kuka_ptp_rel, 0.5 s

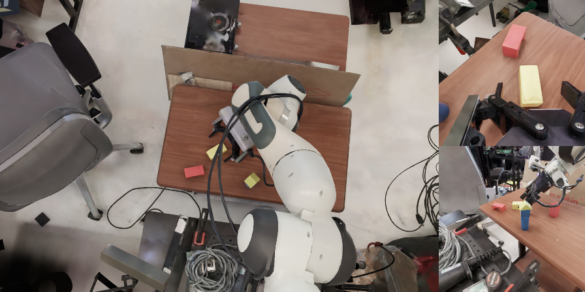R joints -14 57 18 -86 17 110 38, 554 142 27, -48 53 -70, 74 67 1, 88. Camera 314 94 1239, 20 4 -98, 18 -98 0

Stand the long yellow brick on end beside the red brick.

PTP_REL {A1 0.07, A2 -0.11, A3 -0.13, A4 -0.13, A5 0.13, A6 0.01, A7 -0.09}
GRIP(87.6)
